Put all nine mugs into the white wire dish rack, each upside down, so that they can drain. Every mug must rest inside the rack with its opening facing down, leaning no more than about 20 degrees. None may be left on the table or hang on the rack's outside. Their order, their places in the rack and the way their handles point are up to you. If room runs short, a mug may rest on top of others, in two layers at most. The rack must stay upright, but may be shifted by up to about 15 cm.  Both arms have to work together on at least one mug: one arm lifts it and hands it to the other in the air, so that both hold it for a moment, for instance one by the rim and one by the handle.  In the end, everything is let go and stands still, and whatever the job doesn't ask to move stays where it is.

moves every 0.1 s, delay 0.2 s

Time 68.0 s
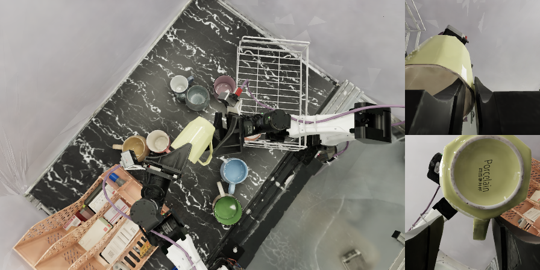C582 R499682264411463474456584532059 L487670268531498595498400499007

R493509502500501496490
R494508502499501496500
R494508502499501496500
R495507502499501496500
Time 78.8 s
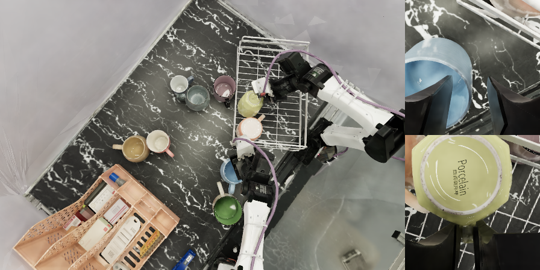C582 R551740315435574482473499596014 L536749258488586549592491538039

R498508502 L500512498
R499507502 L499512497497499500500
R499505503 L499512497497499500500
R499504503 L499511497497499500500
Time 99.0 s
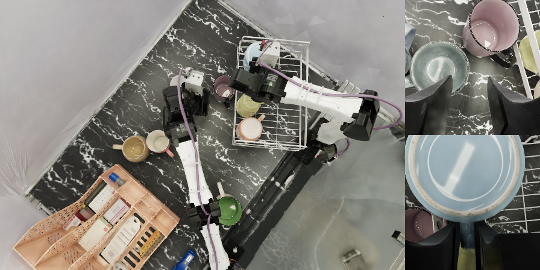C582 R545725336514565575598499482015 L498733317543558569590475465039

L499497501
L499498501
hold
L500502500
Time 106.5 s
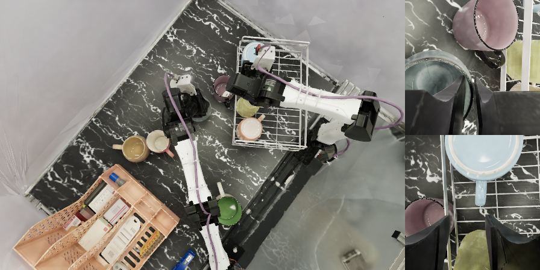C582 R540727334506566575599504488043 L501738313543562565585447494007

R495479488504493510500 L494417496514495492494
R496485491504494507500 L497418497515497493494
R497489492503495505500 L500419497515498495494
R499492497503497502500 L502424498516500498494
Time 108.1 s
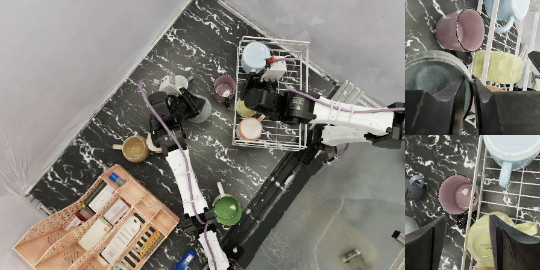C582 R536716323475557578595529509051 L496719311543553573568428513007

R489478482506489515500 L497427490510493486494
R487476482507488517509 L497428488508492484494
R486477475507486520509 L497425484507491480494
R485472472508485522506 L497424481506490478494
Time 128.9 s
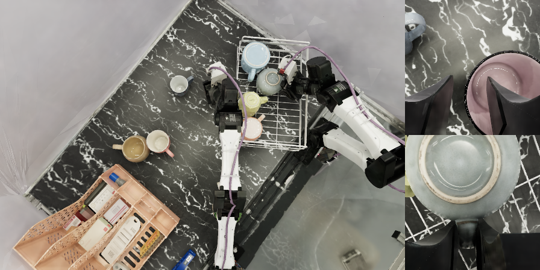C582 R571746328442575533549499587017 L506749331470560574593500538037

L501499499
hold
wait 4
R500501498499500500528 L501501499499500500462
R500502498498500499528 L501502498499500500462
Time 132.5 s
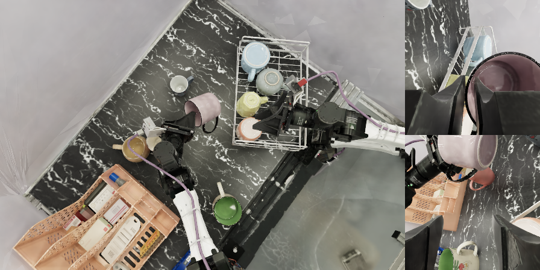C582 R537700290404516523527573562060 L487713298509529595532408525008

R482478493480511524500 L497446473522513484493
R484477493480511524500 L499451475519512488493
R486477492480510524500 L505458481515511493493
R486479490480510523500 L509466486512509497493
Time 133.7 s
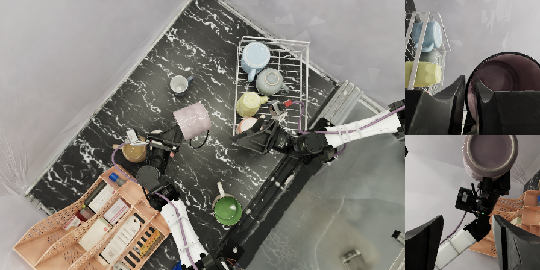C582 R520687274408478533486596524060 L482696287526498597504400497008

R489507502500503496500 L497501501
R489507502500503496500 L497503502
R491505503500503496500 L497504502
R493505504500502497500 L498504502
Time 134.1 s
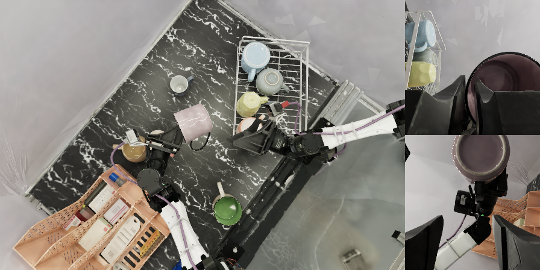C582 R517687273408478533485596523060 L483693286527495596505400493008

R496505504500502496500 L498504502
R497505503500502497500 L498504502
R497505503500502497500 L499504501
R497505503500502496500 L499504501
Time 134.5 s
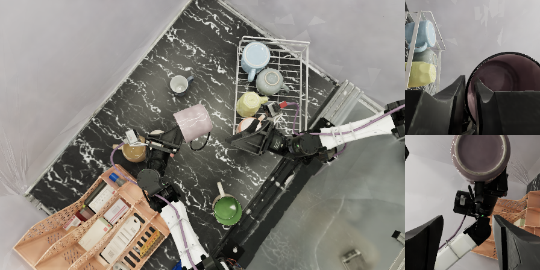C582 R516687273408478533485596523060 L483693286527495596505400493008

R497505503500502497500 L499504501
R497506503501502496500 L499504501
R498508502501502496500 L499504501
R498508502501502496500 L499503501
R499504502 L499503501
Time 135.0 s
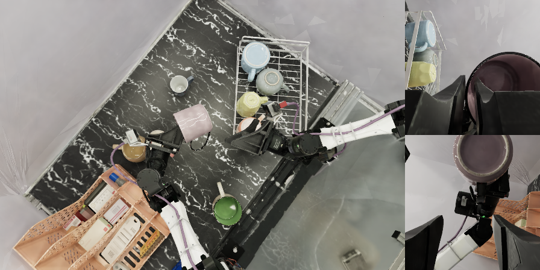C582 R516686273408479534486596523060 L483693286527495596505400494008

R500502501 L499502501
L499502501
L499502501
hold
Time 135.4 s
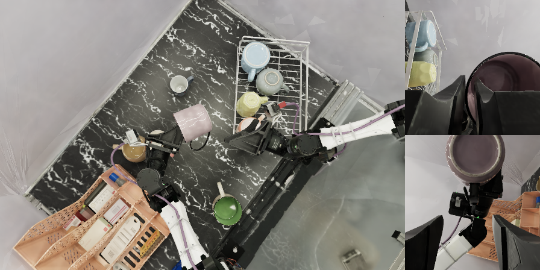C582 R515688274408482535489597524060 L482694286527496596505400494008

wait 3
R496495500499498502500
R492492501498498503500
R481491502497497504500
R472492500496496504500
R465493498496496504500
R466492496496496504500
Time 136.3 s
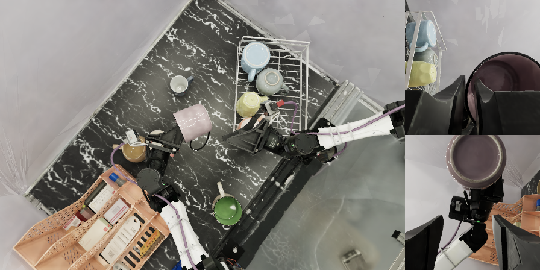C582 R512688275409482536490597523060 L482694287527496596505400494008

R472489496496496505500
R477490497496496505500
R481491497497497504500
R483493497498497504500
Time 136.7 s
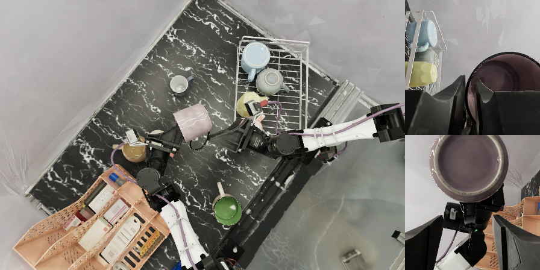C582 R501688275408484536491597521060 L482694287527496596504400495008

R486494496498497503500
R489494497498497503500
R492494498498498504500
R492494498498498503500
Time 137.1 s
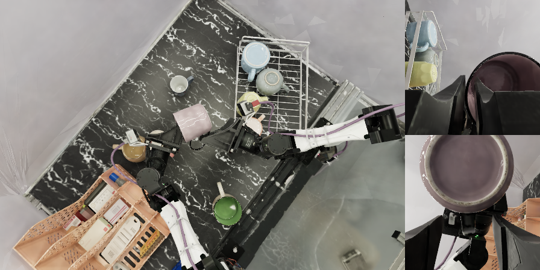C582 R496688275408484536491598520060 L482694287527496596504400495008

R491496498498498503500
R490495498498498503500
R492496498499498503500
R495496499499498503485
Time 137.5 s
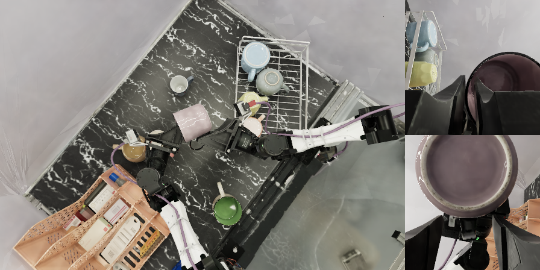C582 R494688274408484536491598520060 L482694287527496596504400495008

R498495499499498503485
R499493499499498504489
R499493499499498503500
R499493499499498503500
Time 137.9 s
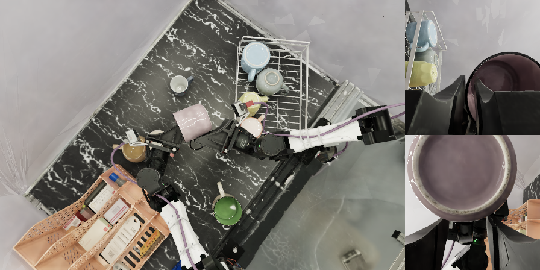C582 R492688274408485536492598520046 L482694287527496596504400495008

R499494499499498503500
R499496499499498502460
R499499499499499502460
R500500499499499501468
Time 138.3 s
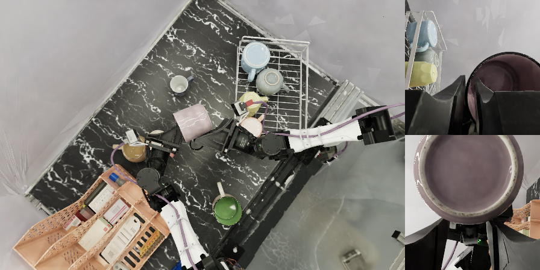C582 R492687274408483535489597519039 L482694287527496596504400495008

R501498500499500501487
R501498500499500501487
R501498500499500501487
R501498500
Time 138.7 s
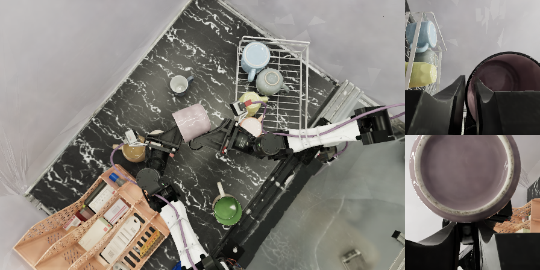C582 R492687274408483534489598519014 L482694287527496596504400495008

R501498500
R501498500
R501498500
R501498500
hold
R501498500
R501498500
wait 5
R500500500 L501499500500500501525
R499501500 L501499499500500501525
R506511502501500497490 L495495498500501501522
R513521503503500494490 L489492496500501501500
R518524502510498488490 L479497493498502500500
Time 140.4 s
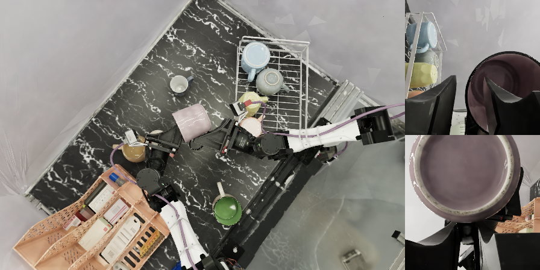C582 R492687274408483534488598516014 L482694287527496596505400494031

R521519500516497485490 L468506489495501498500
R519508498522496482490 L472510483493501506500
R516498496526494481490 L485518477489502513500
R516492493528492482490 L510528476485506517500
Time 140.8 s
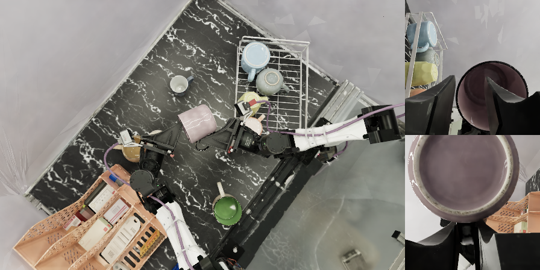C582 R496689274406485532490598517014 L479692285529495596508401493032

R517486491529490483490 L526526473485509520500
R518483490529489485490 L534521470486510522500
R519487491529489485490 L536522470486510524500
R519490492530489484490 L537526468484510523500
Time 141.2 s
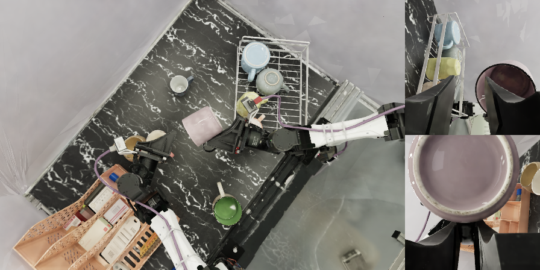C582 R502689272403497523506593537014 L475697279528509596526403502032

R520493494530489484490 L534529467483509523500
R520493495530488485490 L531530464482509523500
R522492496530488486490 L529529461482509523500
R523492497529487486490 L528527459482510523500
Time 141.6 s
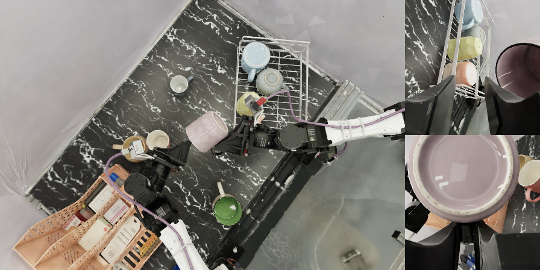C582 R507687269401508513514581557014 L484700271532526591550414507032

R523492498529487487490 L528526457482511522500
R524493499529486487490 L526524456482512522505
R525494501529485488490 L525523455482512521505
R525497502528484487490 L523522454481512521506
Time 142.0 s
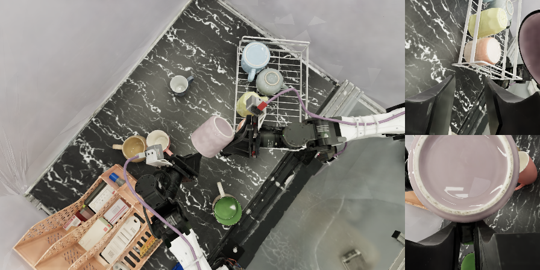C582 R512686268402520504517565574014 L492705263531544584571430510033

R525498503528484488490 L522521452481512520500
R524499504527483488490 L520519451481512520500
R524502504527482487490 L519518451481512520500
R524503505526481487490 L517517450480512520500
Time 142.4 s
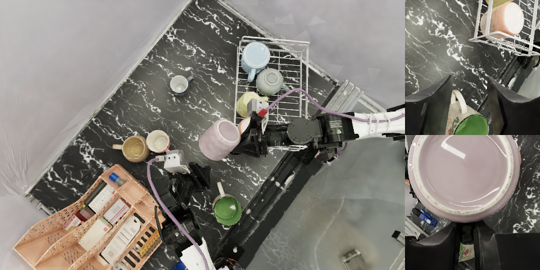C582 R518687267406533497514547587014 L498709253528560574586450508039

R524506506525480487490 L515516450480513520500
R526509507524479486490 L512516450480512520500
R527511508524478486490 L511517449480512520500
R529512509523477486490 L510519448479512519500
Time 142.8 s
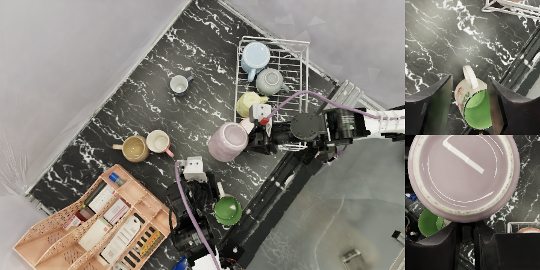C582 R524687268411544492506530595014 L502711244523573564595468502039

R530512510522475487490 L509522446477512519500
R533515512520474486490 L507525447477512518500
R535516512518473486490 L506528447477512517500
R539518512516472487490 L505531454479510513500
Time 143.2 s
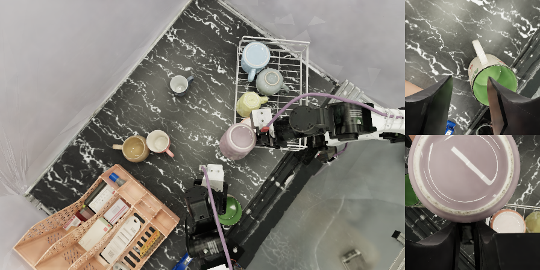C582 R533691272421560486492512599014 L506713233513585552599491490039

R543520511514471487490 L504533461482508511500
R537517507510474490490 L502529470485505507500
R539517507508475492490 L501528476487502503500
R540518506505476494490 L501525481490500501500
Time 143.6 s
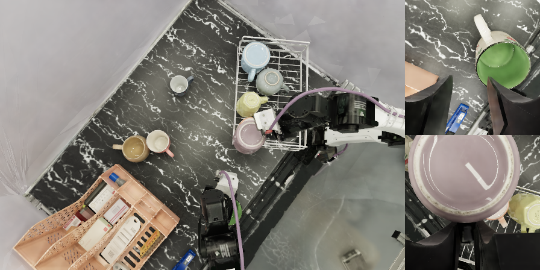C582 R543696278433572482476502597014 L507718225505591541598504478039

R540519506504477494490 L502525483491499499500
R544523506502478494490 L502520484492499499500
R544523505501478495490 L503515486493499498500
R536519500499480497490 L503512486494499498500
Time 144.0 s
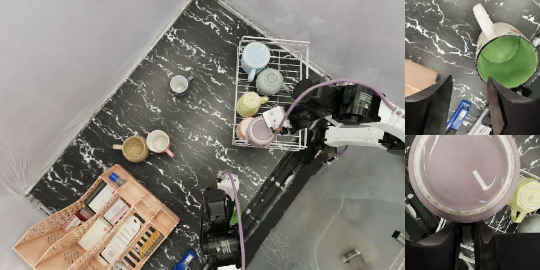C582 R551700283439576479466498594014 L507722223503593538597506477039

R535517499498481499490 L503512485493499498500
R533517498497481501490 L503512484493499498500
R534523502496482501490 L504513484492499498500
R533528503496482500490 L503511486493499498500
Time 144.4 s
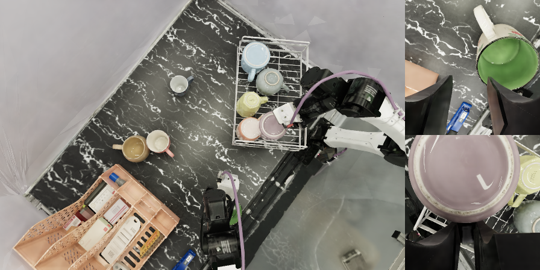C582 R562706290444580478457495590014 L507723224503592538597506477039

R527534498494480501490 L503507489494499499500
R522535494492480503490 L502504492496499499500
R514529489490482504490 L502502494497499499500
R507524485489483506490 L501502496
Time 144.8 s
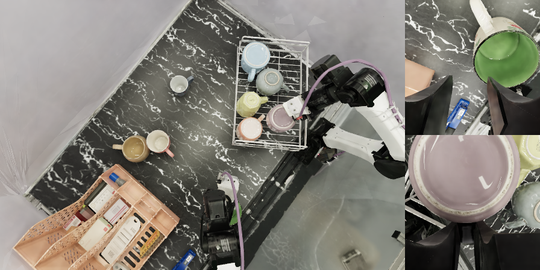C582 R572715299447582478453494588014 L507725221504594534597505476039

R501519482488484508490
R499518480487487508490
R498515482487489508490
R497511482488491508490
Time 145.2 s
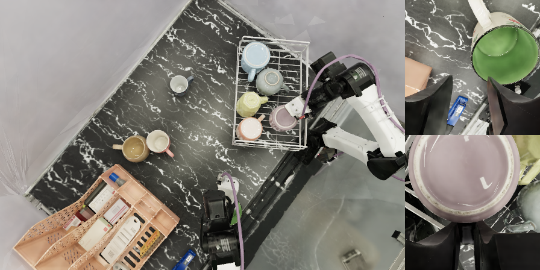C582 R575724301450582472445495583014 L508726220504595532597504477039

R496506482489492508490
R495505480489494507490
R495504477488495506490
R495505476487496505490
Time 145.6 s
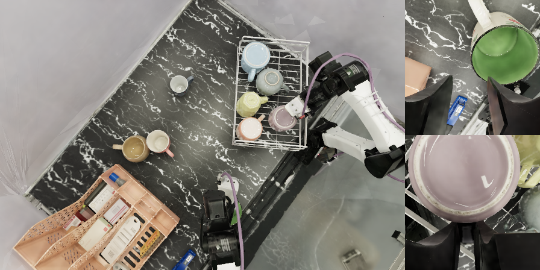C582 R576729302450581469441494581014 L508726220504595532597504477039

R496505475488496505490
R496503475488496505490
R496500475488496505490
R496496476488497505490
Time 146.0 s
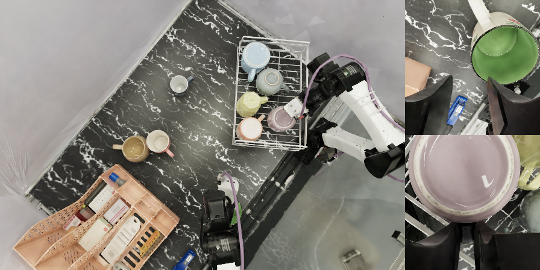C582 R575732302449580468441494580014 L508726220504595532597503477039

R496495476488497505490
R497495475488497505490
R497495474487497505490
R498495475488497504490
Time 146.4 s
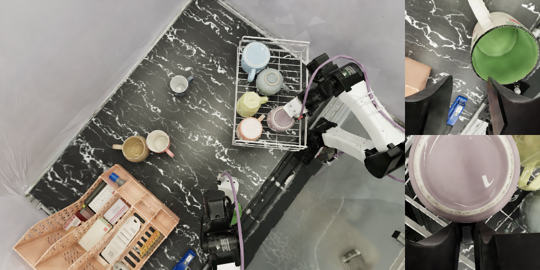C582 R575733303449580469441494580014 L508726220504595532597503477039

R499495478489497503490
R501496481491498501490
R502497486493499500490
R502499490495499499490
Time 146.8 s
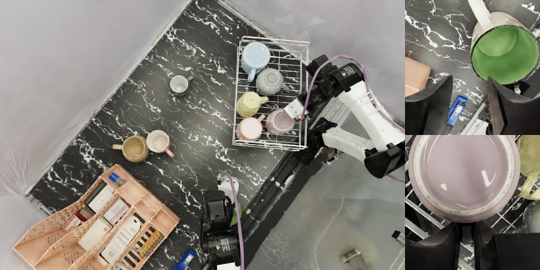C582 R574732299446576463439495579014 L508726220504595532597503477039

R502499494497500499490
R502500498
hold
hold
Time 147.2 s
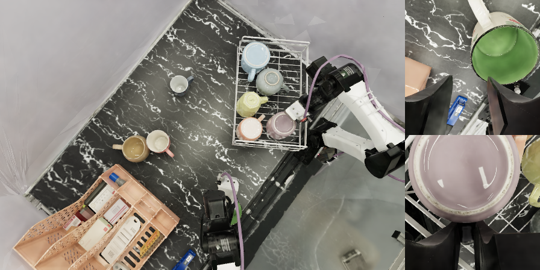C582 R574731296447574459438499579014 L508726220504595532597503477039

R500501502
R500501502
R500501502
R500501502
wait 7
R499505502 L499509503501500500500
R498510501 L498517506502500500500
R497518499501501501490 L498529505
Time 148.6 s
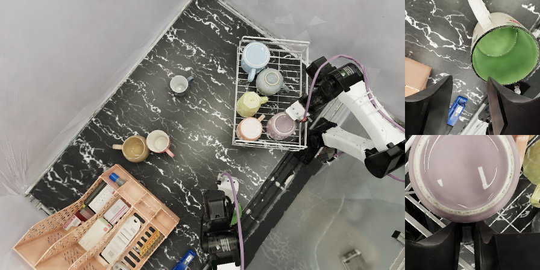C582 R574731296447574459438499579014 L508726220504595532597504477039

R496521498 L498530506
R496518499 L498524507504500500500
R495513500502500502490 L498518507505500501500
R494510501502500502490 L498513507505500501500
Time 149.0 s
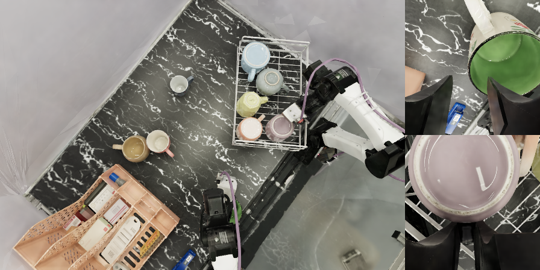C582 R574737295447574457439502579014 L508734219505595530597502477039

R495509499 L498512505504500501500
R496508499 L498510504
R496505499 L498507504
R496504500501501503490 L499506503
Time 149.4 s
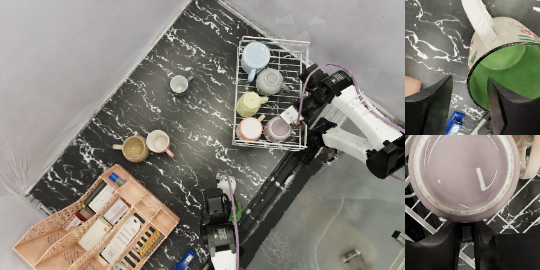C582 R574742294448574457438502579014 L508742219505595531597503477039

R496503500 L499505503502500501500
R496502499 L499506502
R496502499 L499506502
R497501500 L498505501
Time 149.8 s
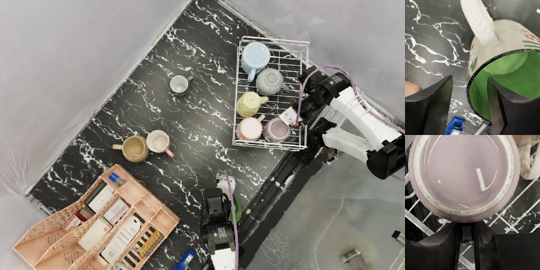C582 R574744294448574458438502579014 L508744220505595531597503477039

R498501500 L498502501
L498500502
L498499502
L498499501
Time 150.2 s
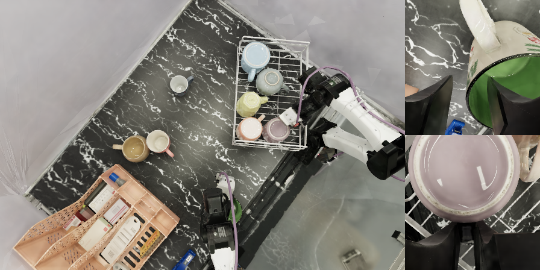C582 R573744294446573458439501579014 L508746220505595532597503477039

hold
hold
hold
hold
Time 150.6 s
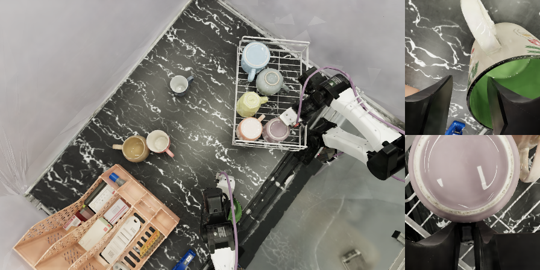C582 R573744294446573458439500579014 L508746220505594532597503477039

hold
hold
R500500500500500499530 L500500499499500500461
R501500499500500499530 L500501498499500500461
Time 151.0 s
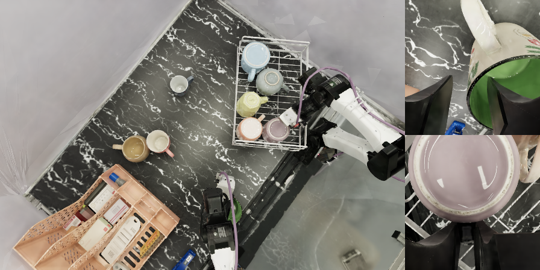C582 R573744294445573458439500579014 L508746220504594533597503477039

R503492501500500499527 L500490497498501500475
R505485504 L500478495497500500495
R508479505 L498464497499501501495
R510475504500499498500 L497449502502502502495
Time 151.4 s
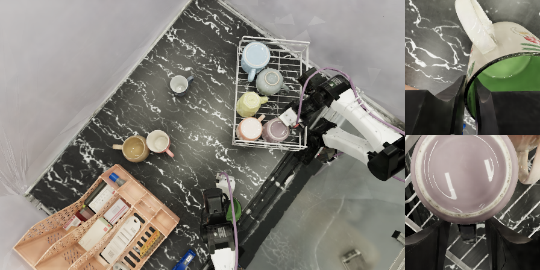C582 R573744293445573458439500579042 L508746220504594532597504477006

R510483500499498497500 L497453509505503502495
R513479499498498496500 L494452516512506505495
R516473501499498495500 L492453518516510507495
R508467506495504492500 L489450522520514510495
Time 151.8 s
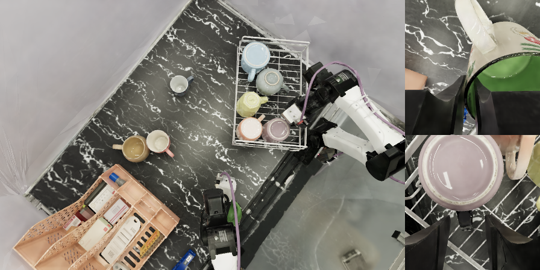C582 R573737295444572459440498580042 L507737219502595531597506475006

R501467506491510489500 L487445529525516512495
R492471502485514486500 L486445534528516513495
R487473500481517485500 L486447537529517513495
R483475498478519485500 L489452539529518513495
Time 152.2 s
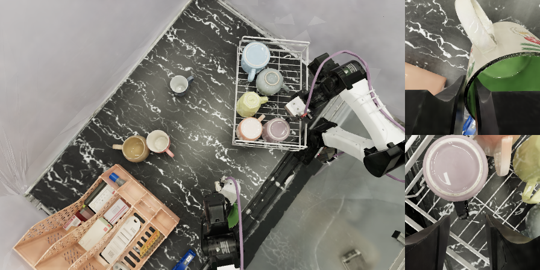C582 R572727298443572461444501583042 L504729222499591541592516465006

R481476498477520485500 L492457540529519512495
R478476496476520486509 L494456542530520512495
R476475495476520486509 L494456542530520513495
R475475494476519486511 L493455541531520514495
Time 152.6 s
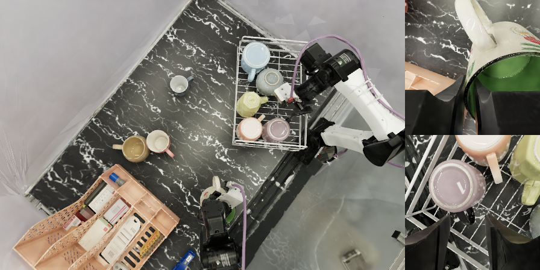C582 R566720299445571456458522588044 L501722227497583556584533456006

R474475493476519486505 L493451542532520515495
R473475493476519486508 L494447543534520515495
R473475493475519486505 L496443544536520516495
R471474494476518486500 L497439544537520516495
